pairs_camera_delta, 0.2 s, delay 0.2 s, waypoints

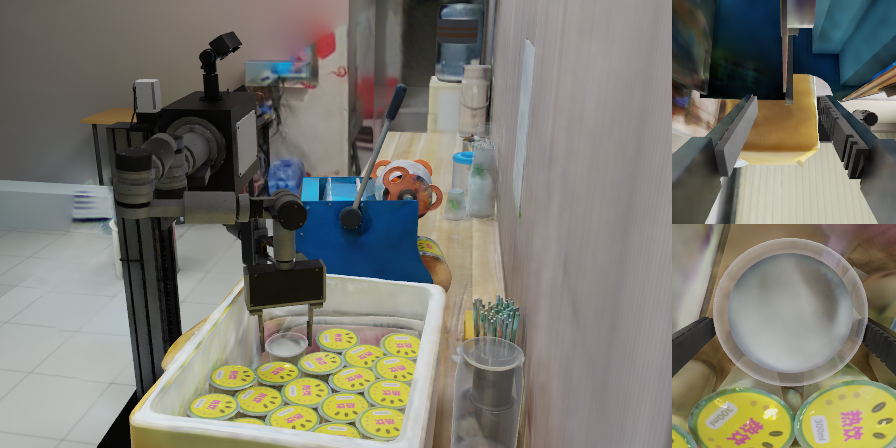R -103 247 1411, -1 94 34, 97 -8 23, 92. L -159 83 1819, 55 28 -79, 0 -94 -34, 40. Camera 870, 0 -94 -34

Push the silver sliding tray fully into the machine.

R: position x=-1 y=-11 z=+1 rotation rx=-0.2 ry=+0.0 rz=+0.3 grip=+1 | L: position x=-9 y=-1 z=+7 rotation rx=+0.1 ry=+0.5 rz=+0.0 grip=+1
